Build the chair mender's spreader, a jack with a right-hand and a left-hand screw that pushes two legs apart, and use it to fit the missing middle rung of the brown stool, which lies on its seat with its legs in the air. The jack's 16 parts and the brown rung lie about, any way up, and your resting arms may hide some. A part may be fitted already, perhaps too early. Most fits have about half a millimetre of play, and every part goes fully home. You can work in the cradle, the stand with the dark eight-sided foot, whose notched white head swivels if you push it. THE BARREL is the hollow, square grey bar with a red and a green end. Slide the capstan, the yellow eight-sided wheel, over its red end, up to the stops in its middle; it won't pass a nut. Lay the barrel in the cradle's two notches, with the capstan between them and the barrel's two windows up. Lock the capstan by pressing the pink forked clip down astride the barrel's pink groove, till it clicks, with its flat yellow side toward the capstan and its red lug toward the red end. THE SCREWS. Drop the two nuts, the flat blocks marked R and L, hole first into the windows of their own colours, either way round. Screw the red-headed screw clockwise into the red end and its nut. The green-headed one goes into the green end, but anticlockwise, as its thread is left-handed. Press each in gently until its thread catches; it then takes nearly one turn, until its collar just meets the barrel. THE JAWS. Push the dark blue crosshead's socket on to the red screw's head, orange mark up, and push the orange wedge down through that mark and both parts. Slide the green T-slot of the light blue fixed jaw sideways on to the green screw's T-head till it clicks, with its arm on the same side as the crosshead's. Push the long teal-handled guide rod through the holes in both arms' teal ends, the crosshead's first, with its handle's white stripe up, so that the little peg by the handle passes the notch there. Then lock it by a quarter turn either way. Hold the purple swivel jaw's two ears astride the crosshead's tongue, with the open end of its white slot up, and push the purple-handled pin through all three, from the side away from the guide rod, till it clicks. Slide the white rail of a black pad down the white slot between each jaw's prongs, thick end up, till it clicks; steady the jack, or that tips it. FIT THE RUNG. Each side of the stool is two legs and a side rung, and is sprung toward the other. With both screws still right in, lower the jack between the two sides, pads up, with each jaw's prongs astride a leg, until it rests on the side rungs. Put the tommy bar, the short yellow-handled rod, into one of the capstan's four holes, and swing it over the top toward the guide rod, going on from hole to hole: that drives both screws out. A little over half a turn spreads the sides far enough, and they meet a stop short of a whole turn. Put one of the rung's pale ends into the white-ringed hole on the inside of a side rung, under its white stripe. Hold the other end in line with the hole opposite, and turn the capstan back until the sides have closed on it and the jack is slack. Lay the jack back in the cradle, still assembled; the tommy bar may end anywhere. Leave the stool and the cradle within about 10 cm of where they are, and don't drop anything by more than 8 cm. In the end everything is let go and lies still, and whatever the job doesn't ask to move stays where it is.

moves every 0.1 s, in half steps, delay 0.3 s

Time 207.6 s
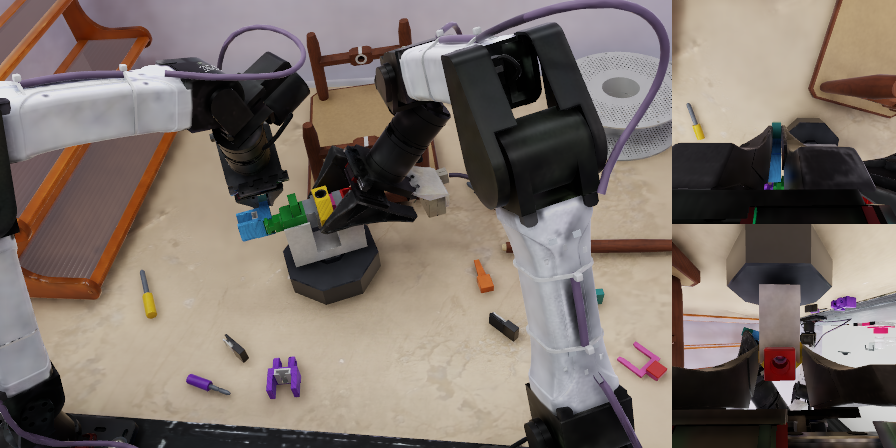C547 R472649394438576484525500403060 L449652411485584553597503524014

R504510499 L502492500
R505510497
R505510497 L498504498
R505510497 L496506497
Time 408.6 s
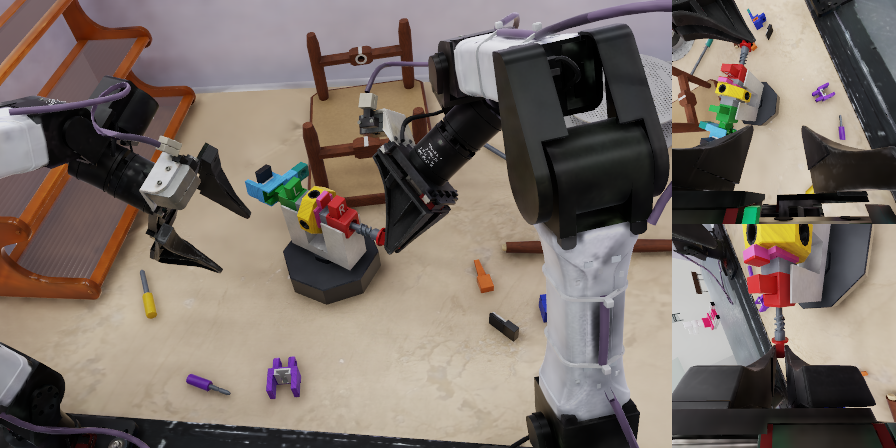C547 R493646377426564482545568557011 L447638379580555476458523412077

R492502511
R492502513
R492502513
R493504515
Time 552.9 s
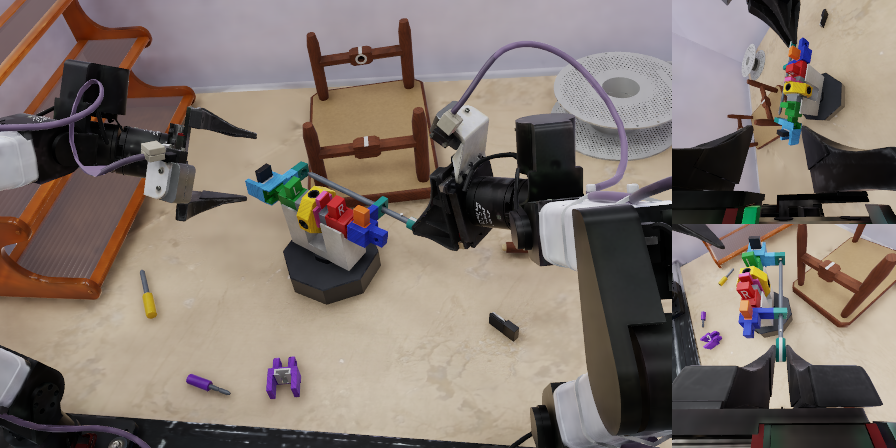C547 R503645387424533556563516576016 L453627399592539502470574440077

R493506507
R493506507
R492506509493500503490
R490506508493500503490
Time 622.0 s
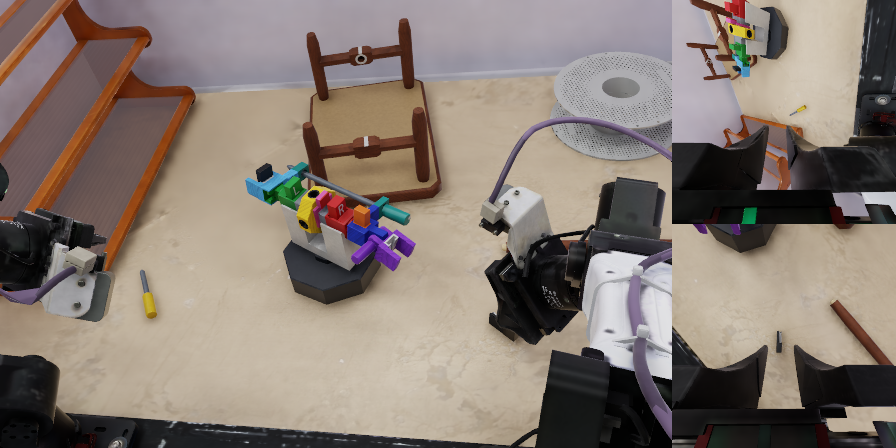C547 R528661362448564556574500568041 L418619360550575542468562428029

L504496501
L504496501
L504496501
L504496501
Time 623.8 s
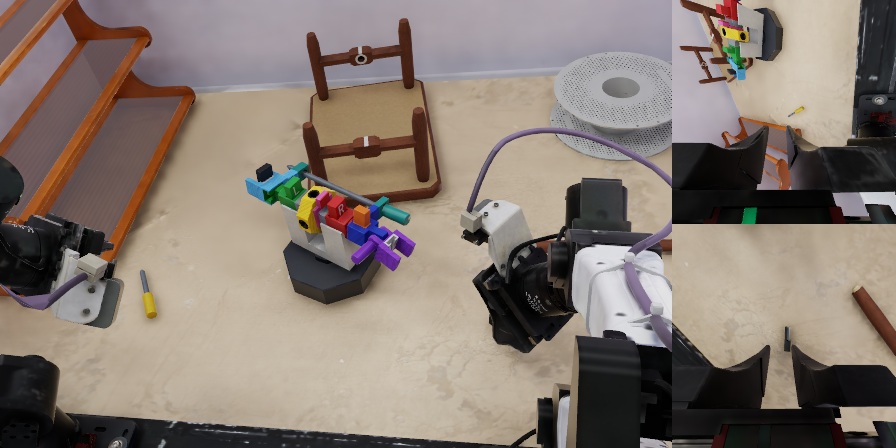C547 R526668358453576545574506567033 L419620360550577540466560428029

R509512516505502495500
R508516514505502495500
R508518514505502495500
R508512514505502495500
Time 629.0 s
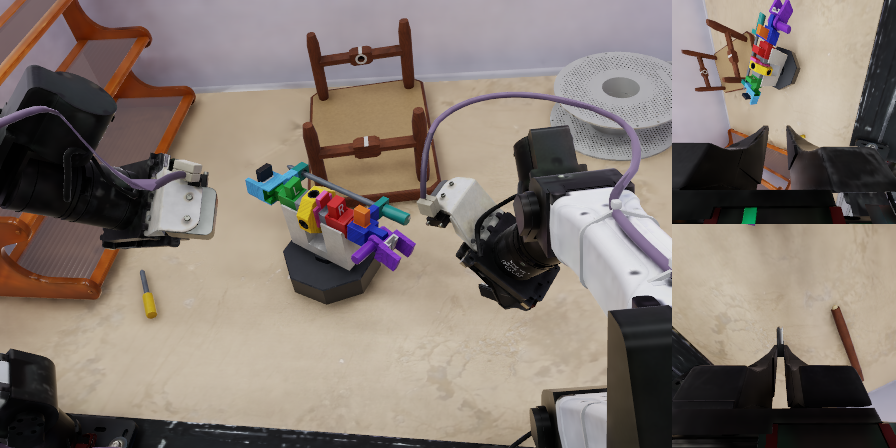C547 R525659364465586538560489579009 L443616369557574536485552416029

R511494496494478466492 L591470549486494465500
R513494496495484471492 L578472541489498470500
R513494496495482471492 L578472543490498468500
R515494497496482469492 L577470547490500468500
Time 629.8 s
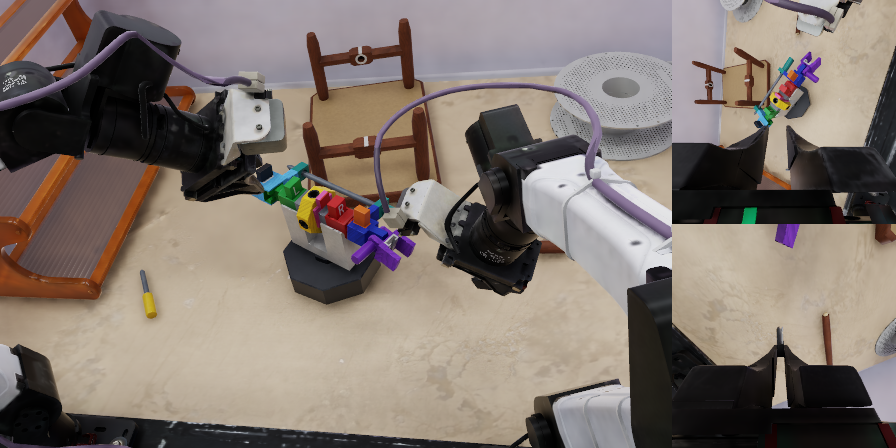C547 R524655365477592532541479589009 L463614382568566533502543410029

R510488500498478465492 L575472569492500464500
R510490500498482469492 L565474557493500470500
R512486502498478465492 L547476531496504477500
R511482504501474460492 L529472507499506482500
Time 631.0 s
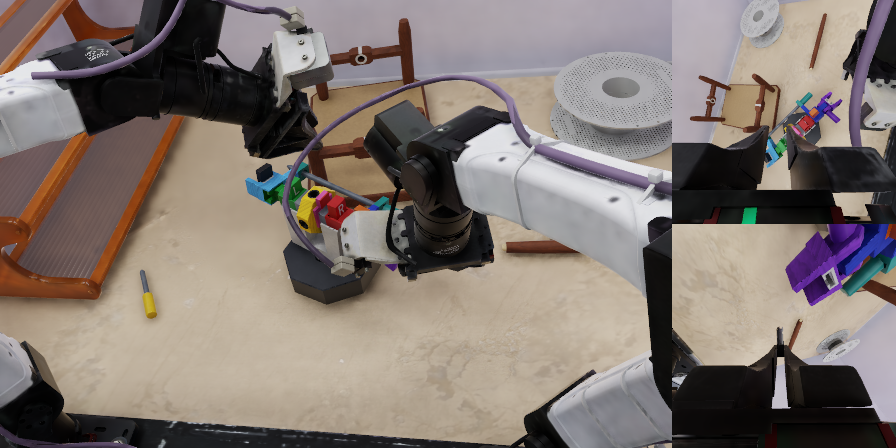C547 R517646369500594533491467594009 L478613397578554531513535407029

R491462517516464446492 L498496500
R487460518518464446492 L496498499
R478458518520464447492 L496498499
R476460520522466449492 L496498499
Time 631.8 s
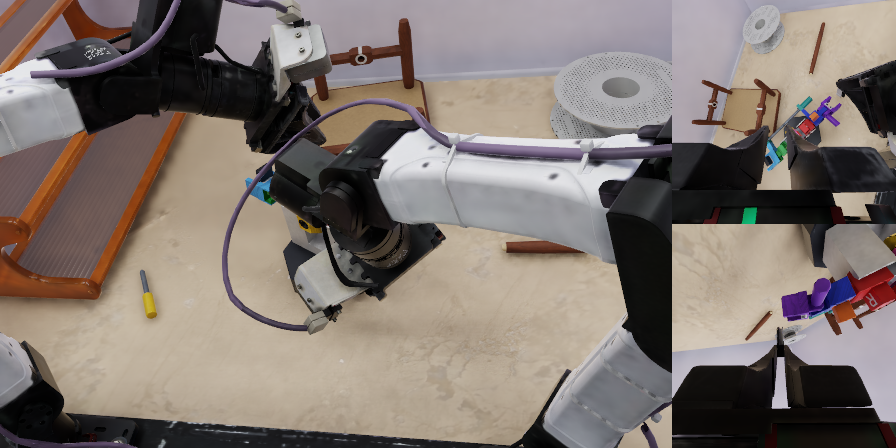C547 R505638372517586548445467577009 L479611397580552531513535407029

R494482513513488474492
R496482511513490476492 L498504500
R498482512513492476492 L498504500
R496482513512492478492 L498504500
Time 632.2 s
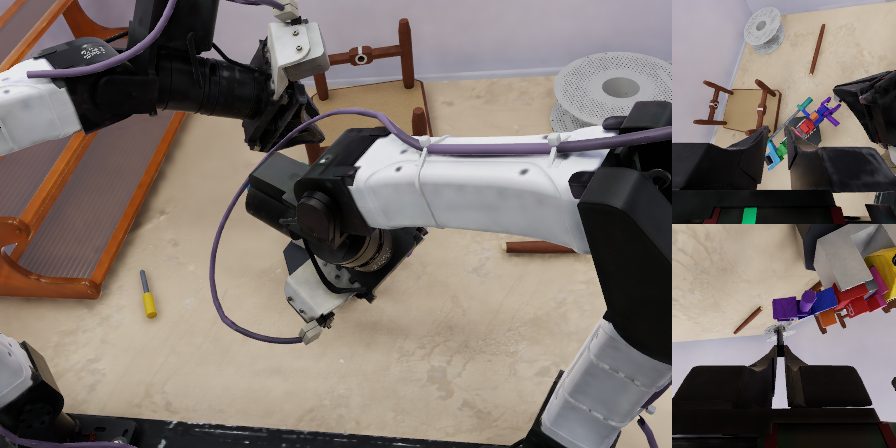C547 R501637373520582553437469571009 L479610397580551531514535407029

R494482513512492478492 L498504500
R498484512510492479492 L500504500
R502484511510494481492 L500504500
R508486510509496483492 L498504500
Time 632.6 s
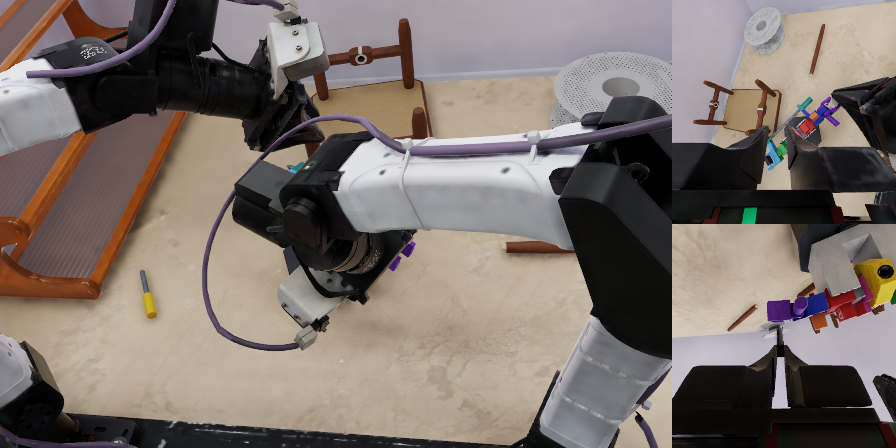C547 R498636374521581555433470568009 L479610397580551531514535407029

R511486508509498483492 L498504500
R511486508509498485492 L498504500
R511488508509498485492 L498504500
R509488506509498485492 L498504500
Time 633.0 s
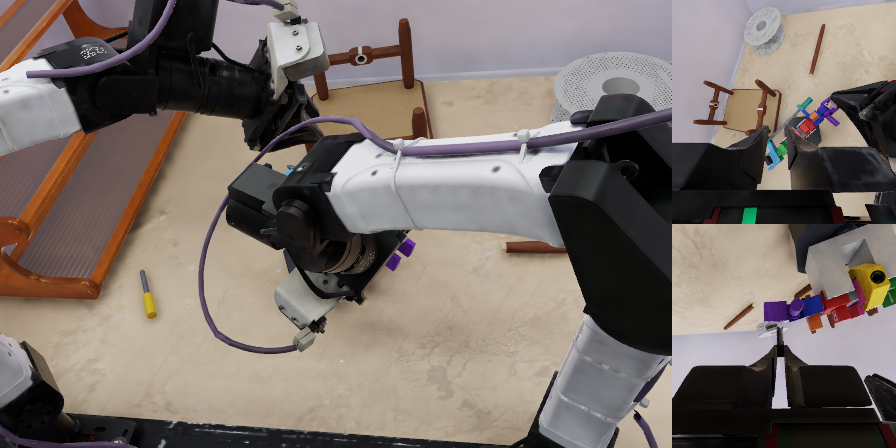C547 R497636374521580556431471567009 L479610397580551531514535407029

R508492503506500489492 L500504500
R506494501503500492492 L498504500
R506496501 L498504500
R504498501 L500504500
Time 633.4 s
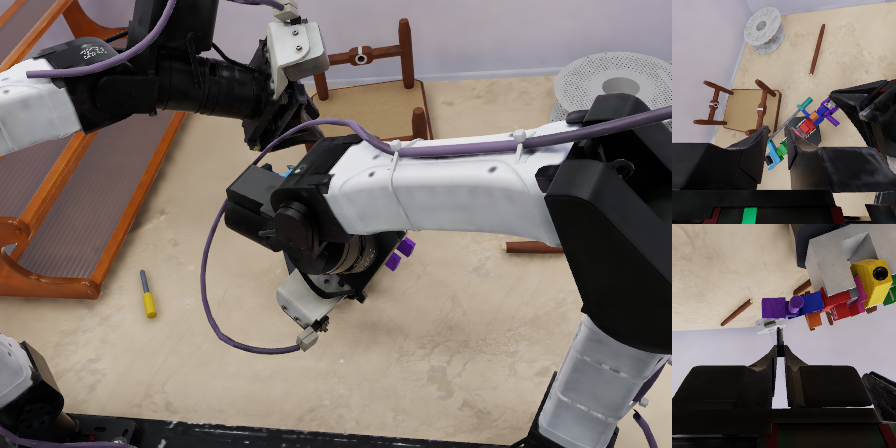C547 R497635375524577559430472565009 L479610397580551531514535407029

hold
hold
hold
R502506500504502501492
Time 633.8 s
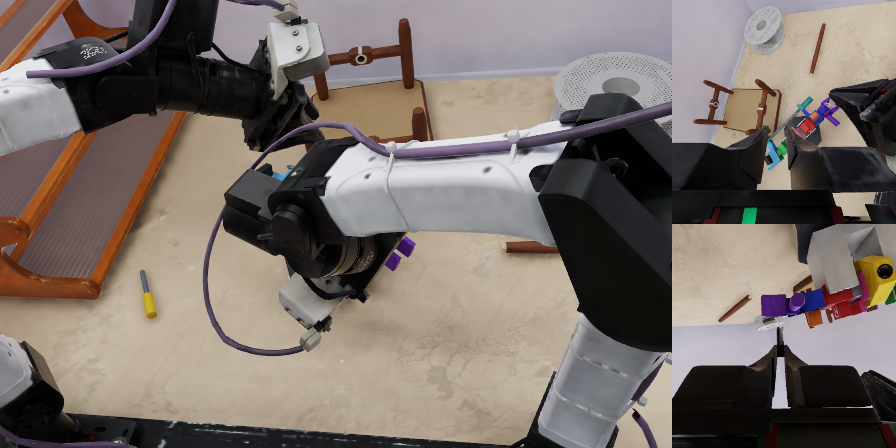C547 R498634376526576560429473565009 L479610397580551531514535407029

R504510503508502499492
R505516505512504500492
R506522503510504500492
R500526502508502499492
R498520502506502501492
R496518499
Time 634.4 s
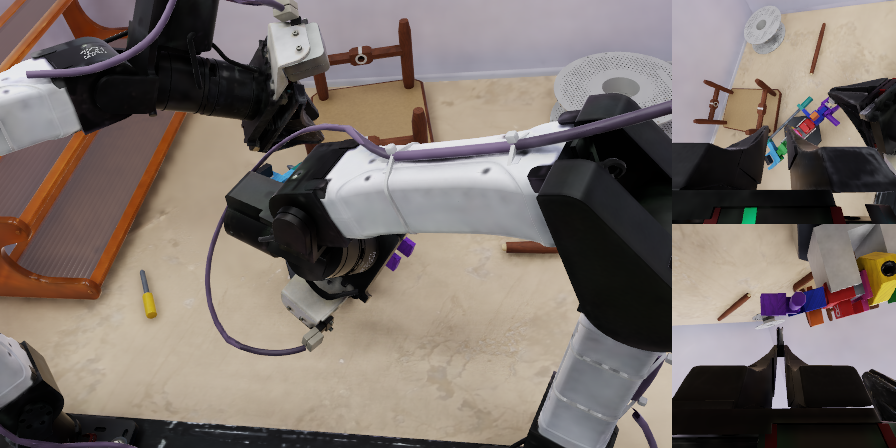C547 R498634376527574562429472564009 L479611397580552531514535407029

R500518498
R501516496
R501516496
R501516496
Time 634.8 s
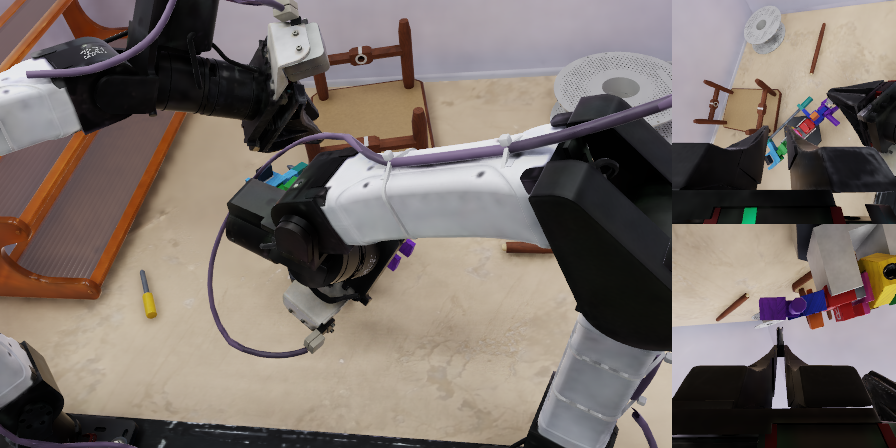C547 R498635377527572564428471564009 L479611397580552531514535407029

R503514496
R500510498
hold
hold
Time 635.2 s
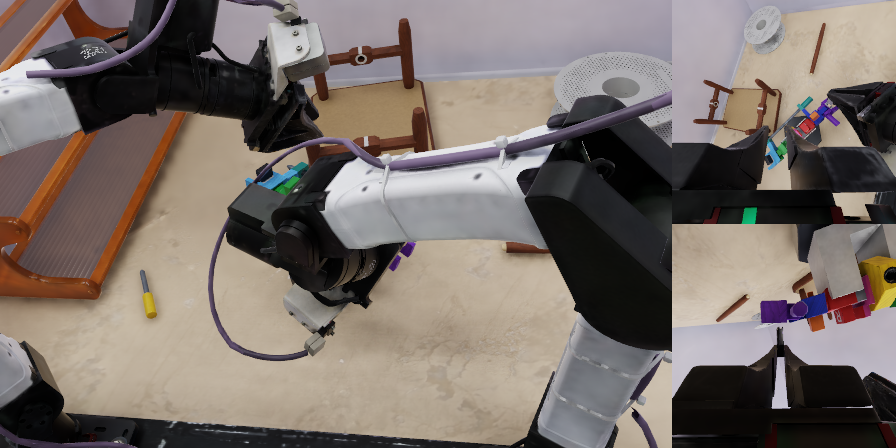C547 R498636376528572564429471564009 L479611397580552531514535407029

hold
hold
hold
hold
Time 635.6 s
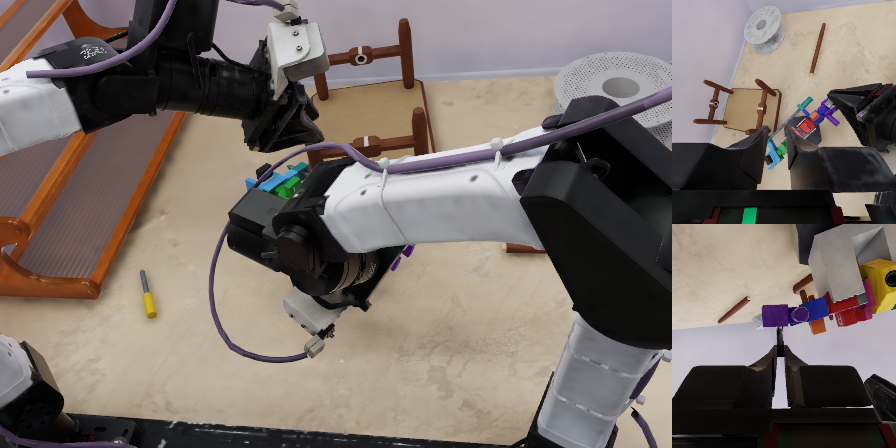C547 R498637376527572564429470564009 L479611397580552531514535407029

R498500500500502498492
R496500501
R496500501501502496492
R496496501
R496492501
R496492501
R496492501
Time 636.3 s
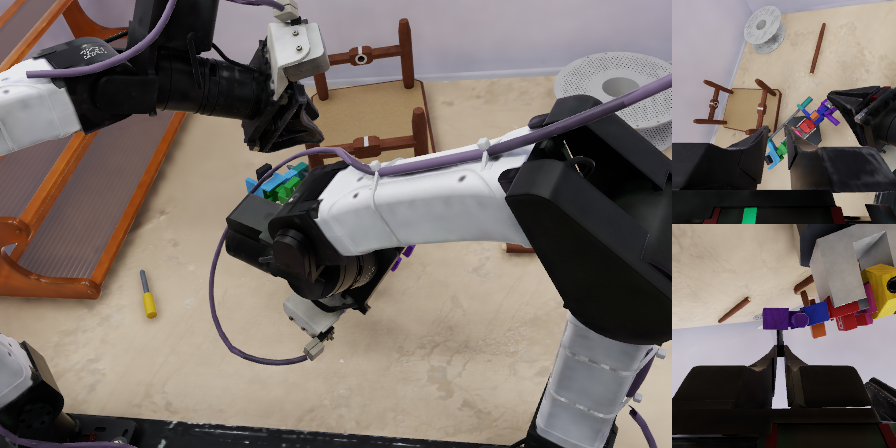C547 R498638376529571564429471564009 L479611397580552531514535407029

R496492501
R496492501
R496494501
hold
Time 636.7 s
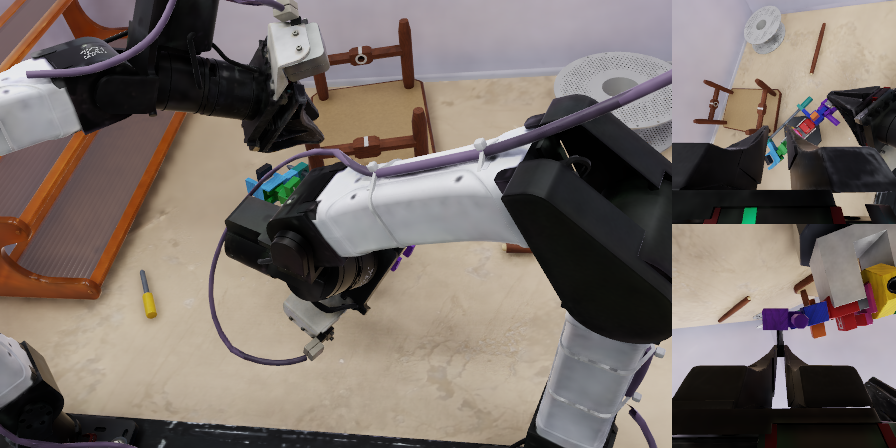C547 R498638376530571564429471565009 L479611397580552531514535407029

hold
hold
hold
hold
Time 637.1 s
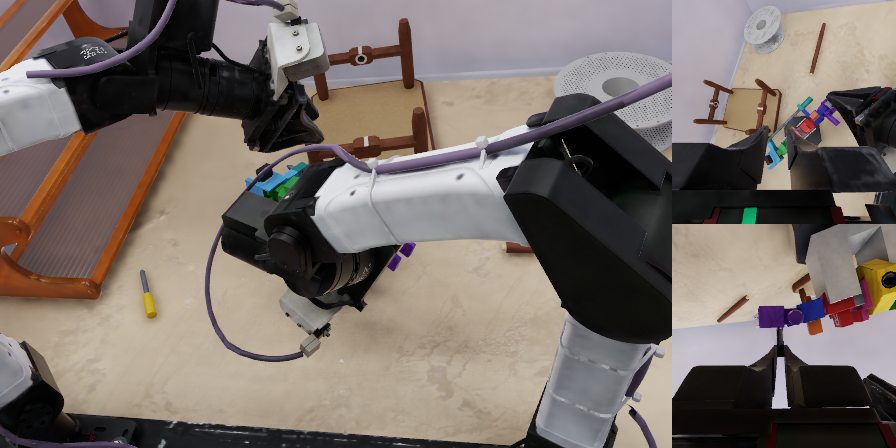C547 R497637377529571565430470564009 L479611397580552531514535407029

hold
R500500498500500500492
R502500498502502500492
R503498496
R505498497
R505498497
R504498499
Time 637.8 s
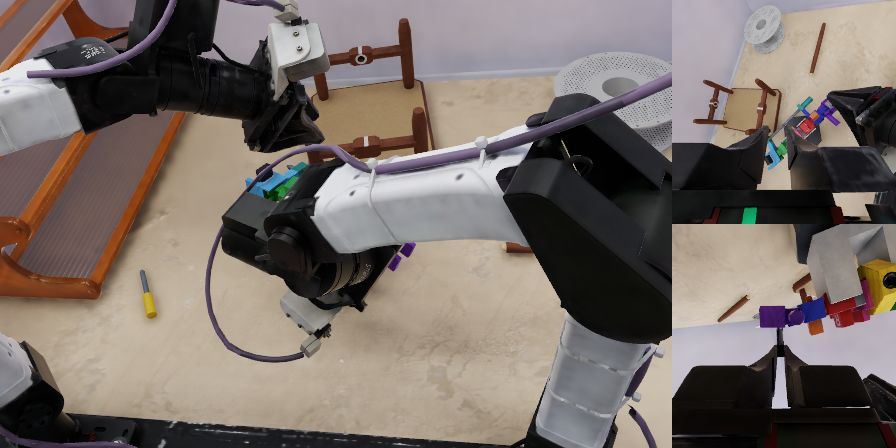C547 R497637377529571564430470565009 L479611397580552531514535407029

R504498499
R502498498
R504498499
R504498499
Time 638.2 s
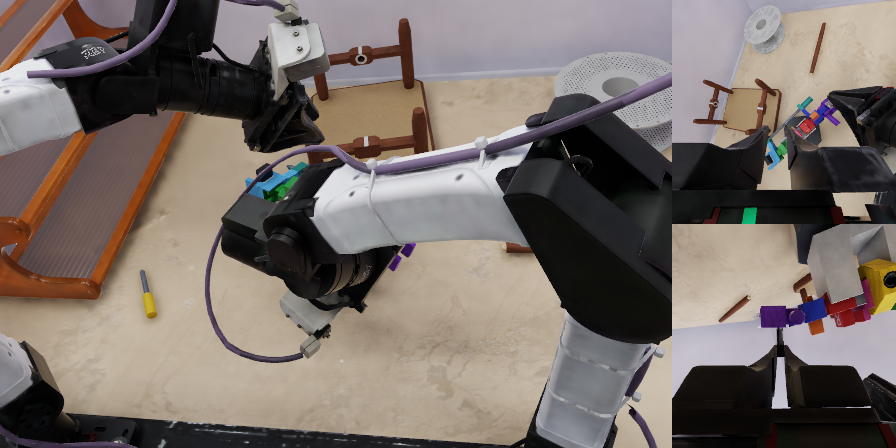C547 R497637376530571564430470565009 L479611397580552531514535407029

R504498499
R504498499
R504498501504498501492
R504498503504494503492
R504498503502494502492
R501494504502494502492
R495494505502496502492
R497498506
R497500506
R497500504
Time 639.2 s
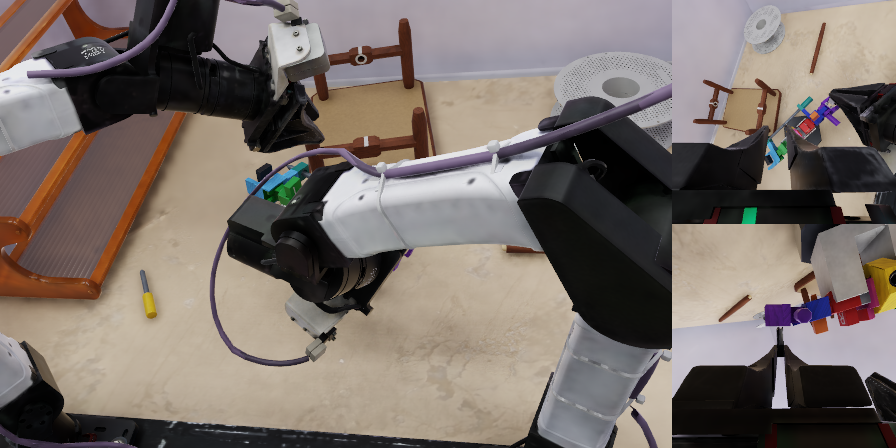C547 R499637376529570565429470564009 L479611397580552531514535407029

hold
hold
hold
hold
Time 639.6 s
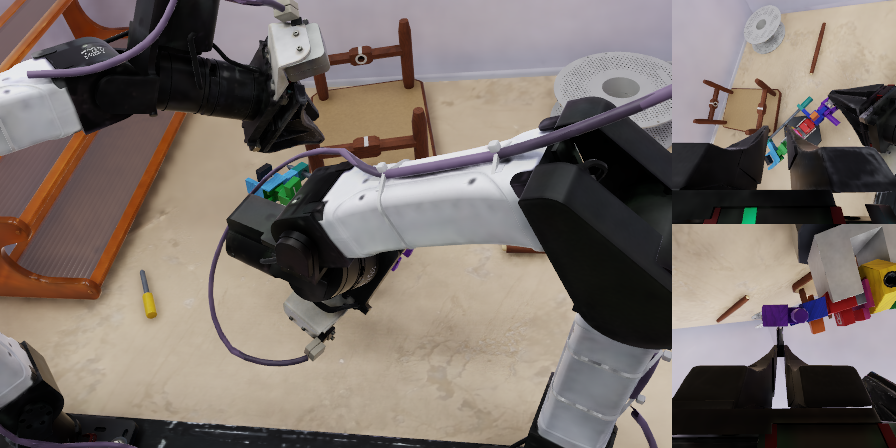C547 R498637376528570566429469563009 L479611397580552531514535407029

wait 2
R500502500
R500504502
R498506502
R496506501
R495508503
R495510503498498500492
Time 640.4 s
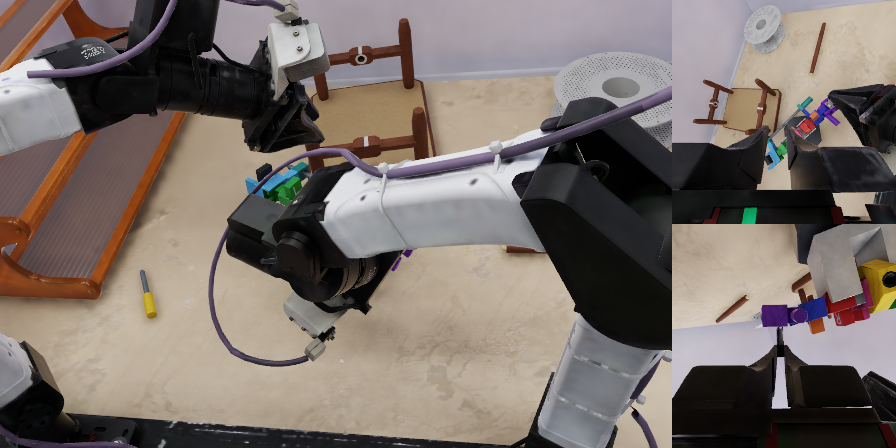C547 R498637376527570566428469563009 L479611397580552531514535407029

R495512503
R495512503
R496510501
R496510501
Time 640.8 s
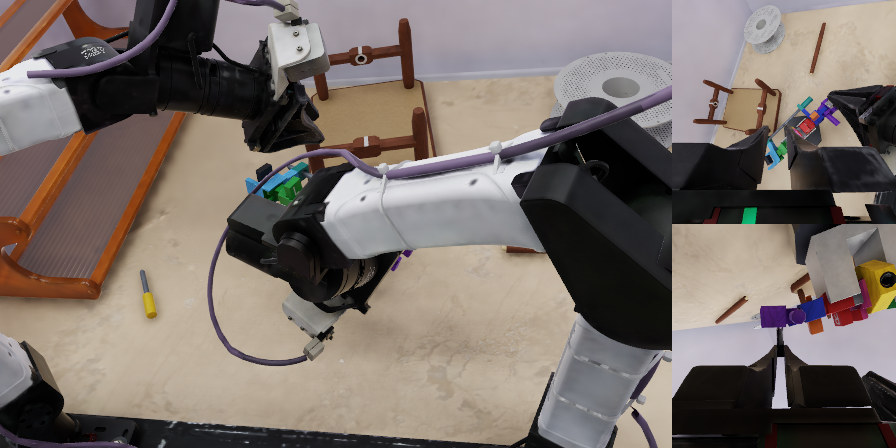C547 R497637376527570566428469562009 L479611397580552531514535407029

R498510502
R498510502
R498510502
R498510500
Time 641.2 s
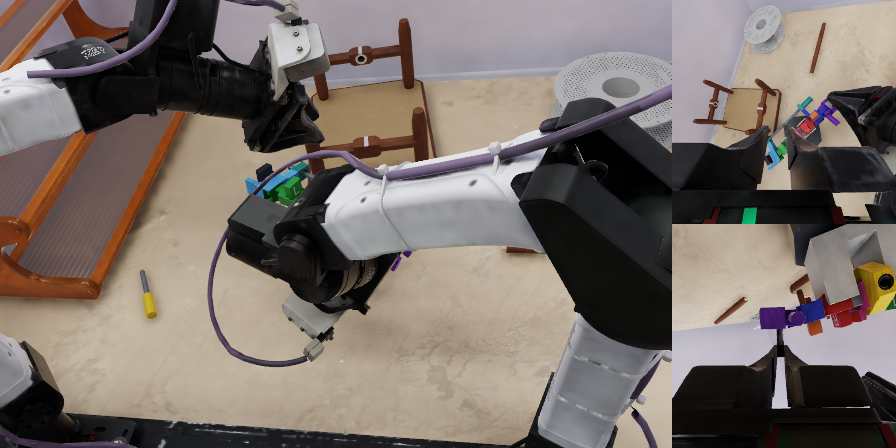C547 R497638376526570566428468562009 L479611397580552531514535407029

R498510500
R500510500
R500508500
R500508500
R500500500
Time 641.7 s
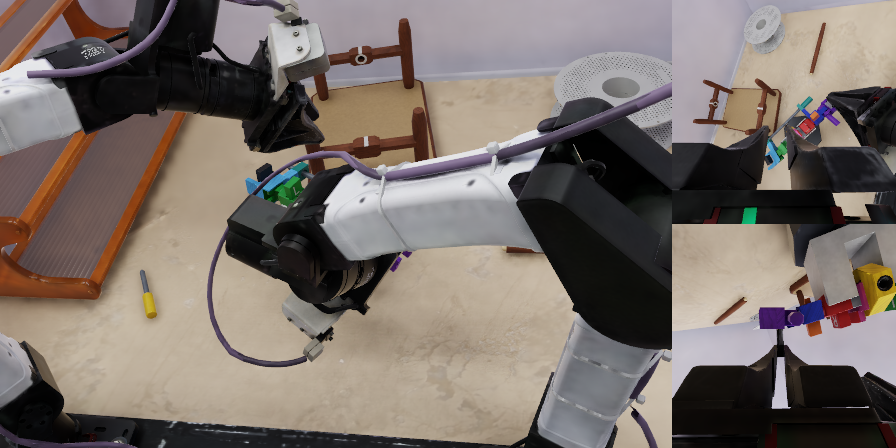C547 R497638377526570566428468562009 L479611397580552531514535407029

R502492498
R502484498500500502492
R504476499
R504478499
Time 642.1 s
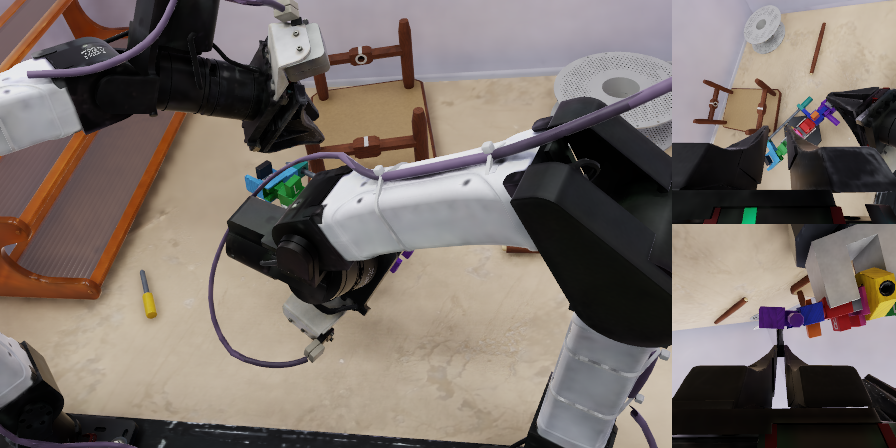C547 R497638377527570566428469562009 L479611397580552531514535407029

R502478500
R500478498
R500478498
R500478498
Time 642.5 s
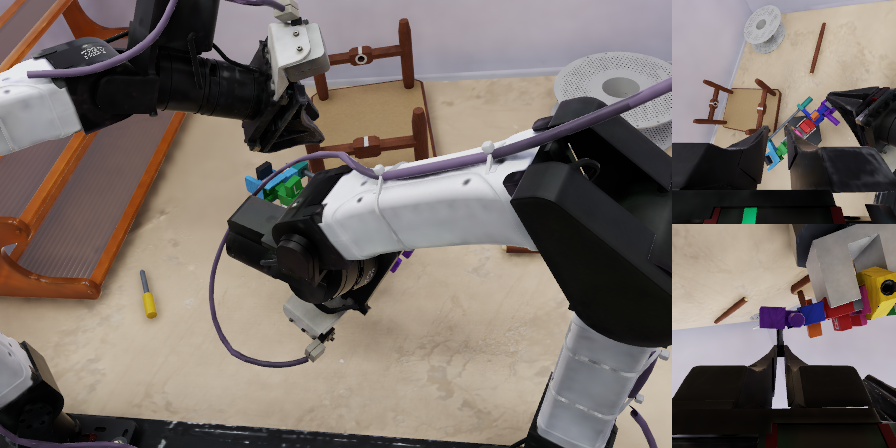C547 R497638377527570566428470562009 L479611397580552531514535407029

R500478500
R500480500
R500484500
R500486500
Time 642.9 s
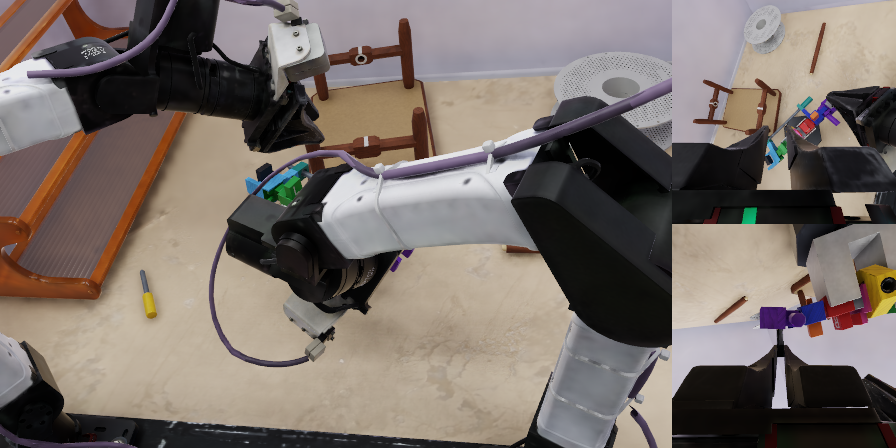C547 R497638377527570566428470562009 L479611397580552531514535407029

R500492502
hold
hold
hold
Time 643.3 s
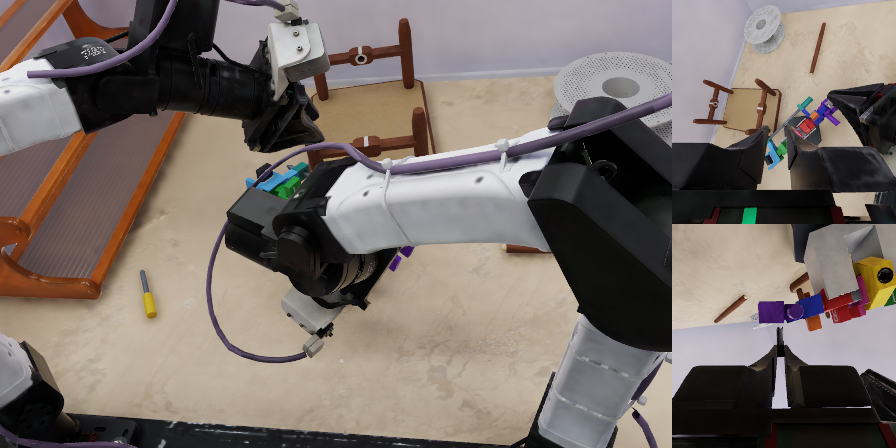C547 R497636376526571566428469562009 L479611397580552531514535407029

hold
R500502500
R500504500
R500506498
R502508498
R505510497502500498492
R505510497
R505510497
R505510497
R505510497
R505508497
R502502500
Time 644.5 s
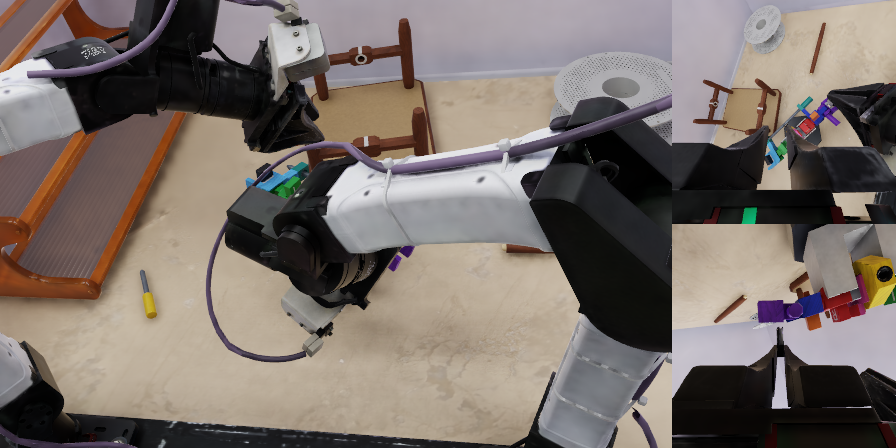C547 R497636376526571566428468562009 L479611397580552531514535407029

hold
R500496502
R500496500
hold
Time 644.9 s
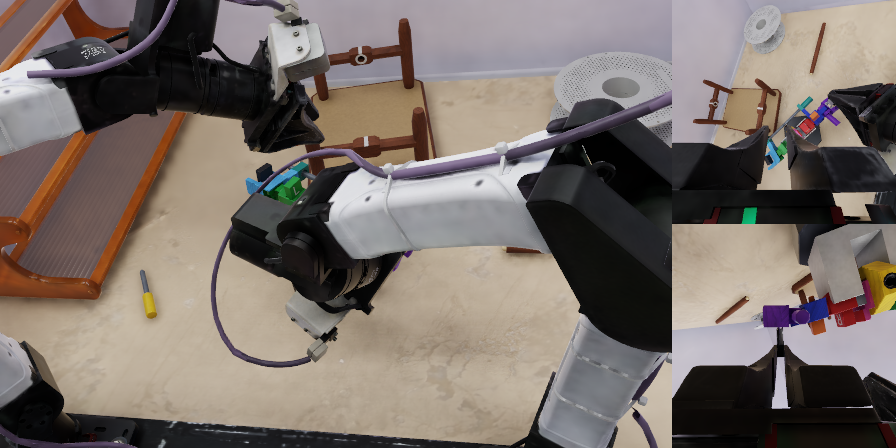C547 R498638376526571566428469562009 L479611397580552531514535407029

hold
hold
hold
hold
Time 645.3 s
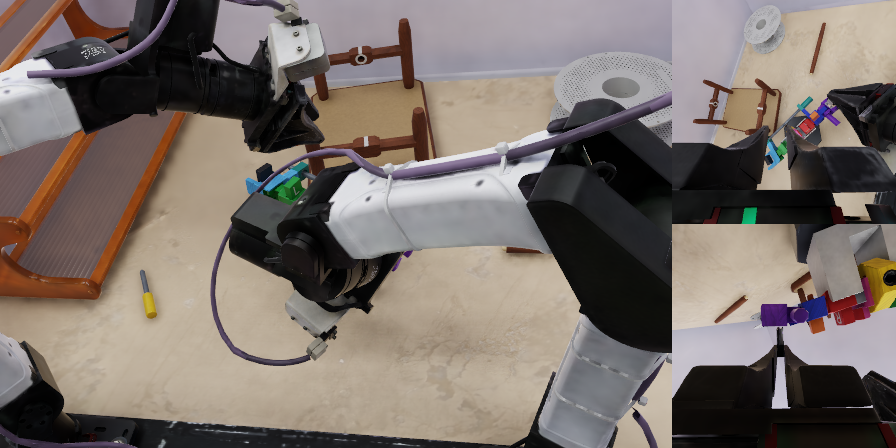C547 R498637376527570566428468562009 L479611397580552531514535407029

R498500500
R496500499498498502492
R496500499
R494500499
R496502499
R494502499
R494502499
R494502499
R496502499
R496502499
R496502499
R496502499499498504492
R496502497502496509492
R496502497502496509492
R498504498501498506492
R498506500
R498510500
R498510500
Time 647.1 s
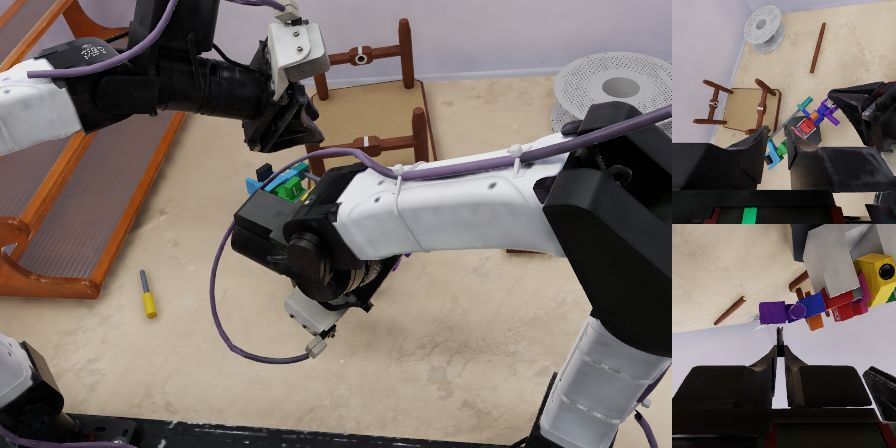C547 R498636376524570568429465561009 L479611397580552531514535407029

R500510500
R500508498
R500508498
R500504500
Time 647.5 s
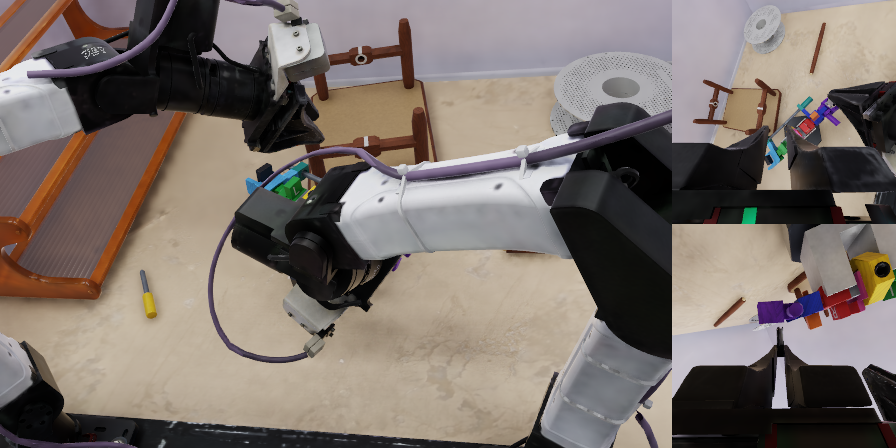C547 R498636376522570568429464561009 L479611397580552531514535407029

R500504500
R500506500
R500508500
R500508502
R500508502
